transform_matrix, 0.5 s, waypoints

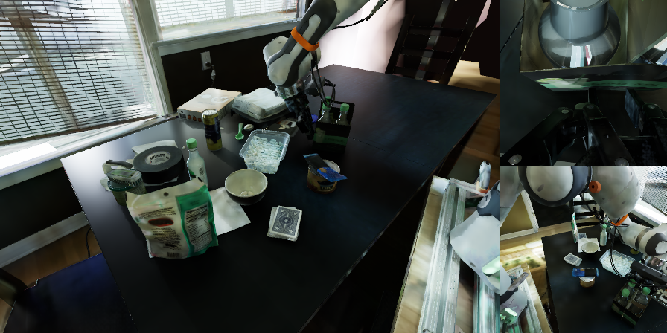R 513 -263 33, -43 -14 -89, -31 95 0, 33. Camera 192 502 480, 51 -63 -59, -79 -61 -4
matrix: -0.847 -0.314 -0.429 0.513 -0.282 0.949 -0.138 -0.263 0.451 0.004 -0.892 0.033; gripper: 0.033

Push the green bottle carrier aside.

matrix: -0.846 -0.305 -0.437 0.513 -0.274 0.952 -0.133 -0.262 0.456 0.007 -0.890 0.029; gripper: 0.034
